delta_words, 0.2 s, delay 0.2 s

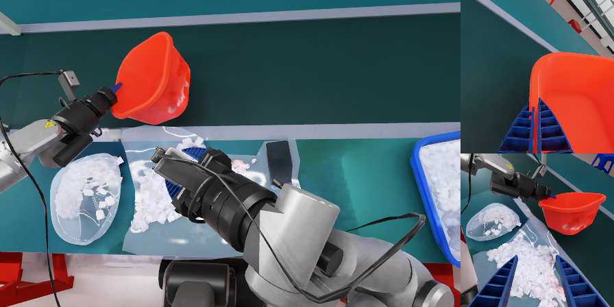R -139 487 76, -65 62 43, 55 0 83, 55. L -404 708 365, 29 52 80, 77 -62 13, 3. Camera 867, -8 98 20, 100 8 0

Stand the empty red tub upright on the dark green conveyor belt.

R open 1 L left 10 down 32 away 31 tipaway 4 ccw 12 tipleft 15 close 3
